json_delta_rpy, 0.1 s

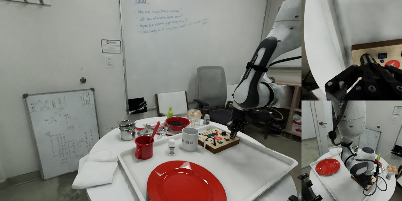R 548 -192 56, 17 -4 -98, 16 99 -1, 3. Camera 131 525 440, 85 -46 -26, -48 -88 -2

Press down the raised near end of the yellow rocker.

{"arm": {"position": {"x": -6.6, "y": 0.8, "z": 15.2}, "grip": 0.52}}
